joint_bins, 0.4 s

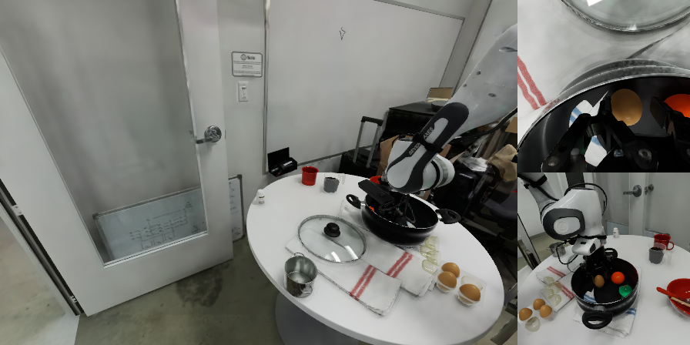R joints 3 58 -7 -108 20 166 95, 563 -60 44, 0 0 -100, 91 -42 0, 51. Camera 334 707 582, 72 -53 -45, -59 -81 1

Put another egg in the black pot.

133 103 123 110 126 121 129 153
